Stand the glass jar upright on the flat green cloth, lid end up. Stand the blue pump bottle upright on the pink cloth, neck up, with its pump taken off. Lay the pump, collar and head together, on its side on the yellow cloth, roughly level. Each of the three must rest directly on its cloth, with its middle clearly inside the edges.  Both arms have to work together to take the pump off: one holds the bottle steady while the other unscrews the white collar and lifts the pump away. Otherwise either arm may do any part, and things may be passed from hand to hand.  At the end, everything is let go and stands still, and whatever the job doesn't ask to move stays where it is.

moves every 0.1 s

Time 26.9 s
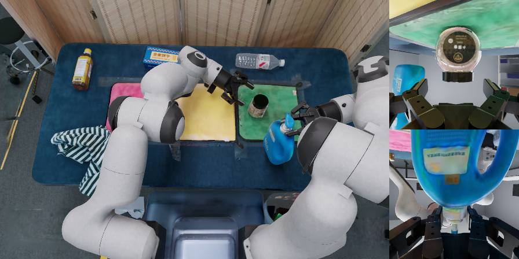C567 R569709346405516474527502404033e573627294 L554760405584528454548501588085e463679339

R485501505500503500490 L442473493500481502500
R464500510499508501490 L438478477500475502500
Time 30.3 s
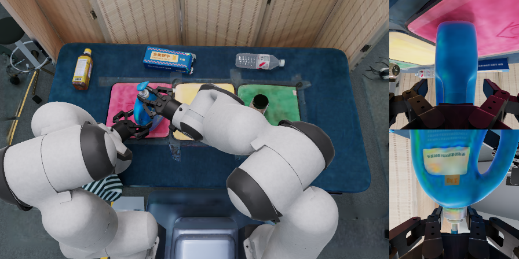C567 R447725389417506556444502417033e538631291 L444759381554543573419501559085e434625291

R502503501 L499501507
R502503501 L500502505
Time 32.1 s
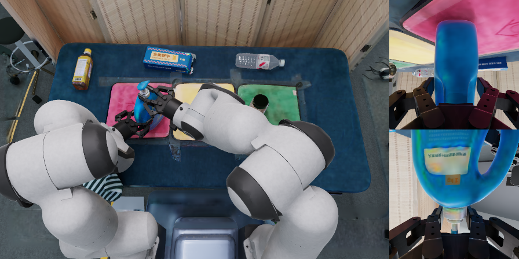C567 R448725389416506554446503416033e538631291 L445759383552542574418500558065e434626293

R499501496499477499490 L500500497
R499501496499472499490 L500500497
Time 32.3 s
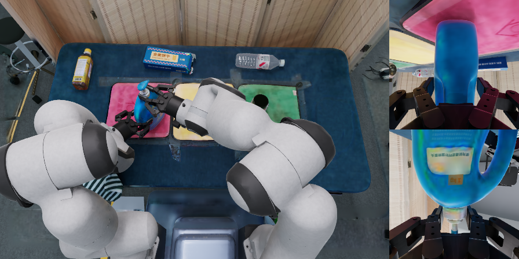C567 R448725389411506545455504411033e538632293 L445759383552542574418500558065e434626293

R499500496499470499490 L500500497
R498500496498470499490 L500500497
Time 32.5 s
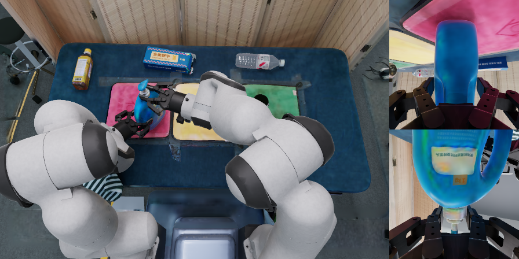C567 R448725389407506535465504406033e538633295 L445759383552542574418500558065e434626293

R498500496498469499490 L500500497
R498500496498469499490 L500500497
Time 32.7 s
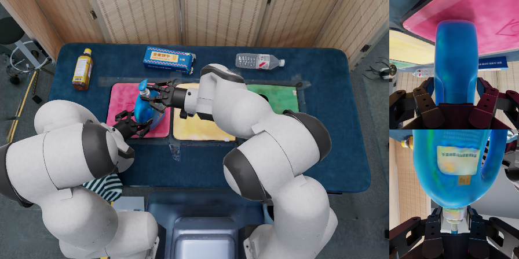C567 R448725389402506518482504402033e537635300 L445759383552542574418500558065e434626293

R498500496498469498490 L500500497
R498500496498469498490 L500500497
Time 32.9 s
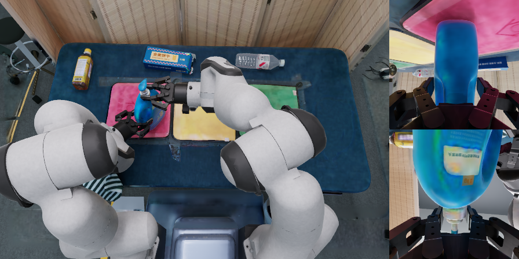C567 R448725389400506504497505400033e536638304 L445759383552542574418500558065e434626293

R498499496498468498490 L500500497
R498499496498468497490 L500500497
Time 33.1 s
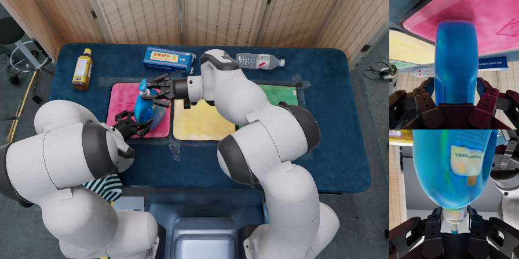C567 R448725389401506490511505401033e535642309 L445759383552542574418500558065e434626293

R498499496498467497490 L500500497
R498499495498467496490e495538537 L500500497
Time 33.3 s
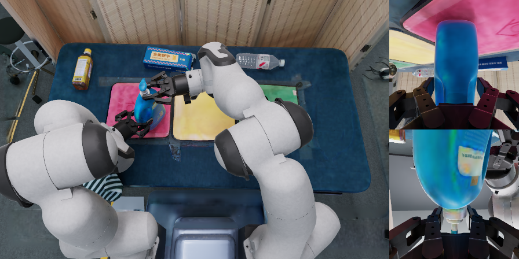C567 R448725388403505476525505403033e534647314 L445759383552542574418500558065e434626293

R499498495499467496490e496542537 L500500497
R499497495499467496490 L500500497
